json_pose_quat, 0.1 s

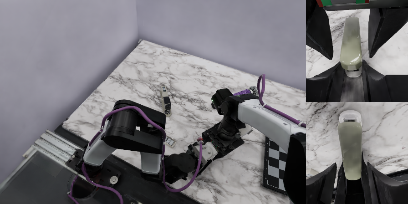R 253 -49 47, -4 -1 -100, -52 -86 3, 53. L 236 -42 19, 83 -51 -23, -52 -85 -2, 29. Camera -111 -6 726, 54 29 -79, 47 -88 -1
{"right": {"position": [0.253, -0.049, 0.047], "rotation": [0.012, 0.963, -0.268, -0.015], "gripper": 0.053}, "left": {"position": [0.236, -0.042, 0.019], "rotation": [0.162, 0.752, -0.218, 0.601], "gripper": 0.029}}

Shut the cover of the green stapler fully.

{"right": {"position": [0.256, -0.050, 0.080], "rotation": [0.007, 0.963, -0.268, -0.006], "gripper": 0.054}, "left": {"gripper": 0.000}}
